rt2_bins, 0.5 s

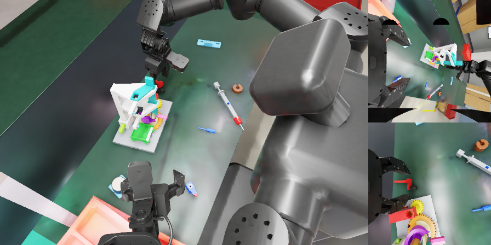R 529 -259 50, 8 -14 -99, 4 99 -13, 72. L 296 137 191, 40 -58 -71, -82 -57 0, 108. Camera 101 321 886, 25 -46 -85, -88 -47 0

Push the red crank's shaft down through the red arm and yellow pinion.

0 129 125 112 126 129 129 80 128 128 128 128 128 128 0
